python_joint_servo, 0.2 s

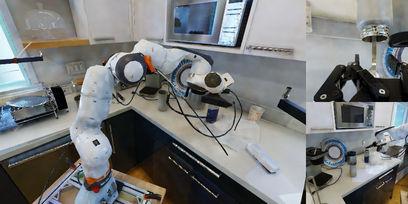R joints -28 20 -14 -98 84 151 -95, 644 -491 245, 85 -17 -49, 20 98 0, 60. Camera -317 -402 626, 82 32 -47, 36 -93 0
arm.servo_j([-0.483, 0.344, -0.251, -1.704, 1.472, 2.644, -1.652])
arm.gripper.move(0.060)

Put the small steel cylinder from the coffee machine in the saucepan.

arm.servo_j([-0.488, 0.152, -0.257, -1.905, 1.465, 2.610, -1.713])
